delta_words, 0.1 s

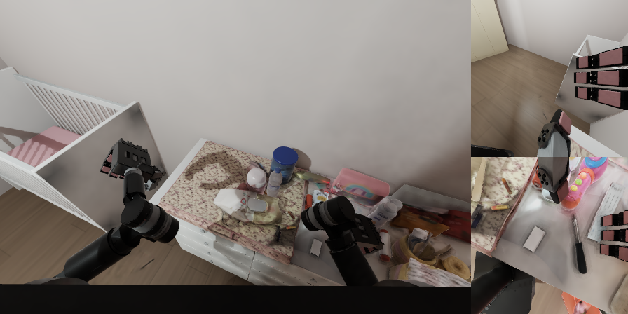R 437 793 332, 29 53 80, 47 65 -60, 103, tips -34 88 163, 34 193 213, 32 216 186, 28 242 161. L -385 584 415, 9 91 40, 92 8 -39, 61, tips -24 -98 158, -22 -160 172, -29 -182 148, -27 -201 120. Base. Camera 862, 1 73 68, 100 -1 0

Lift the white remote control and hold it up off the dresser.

R right 1 near 3 close 1t500500500i499500500m500500500r500500500 L close 1t500500500i500500500m500500500r500500500 B500500500
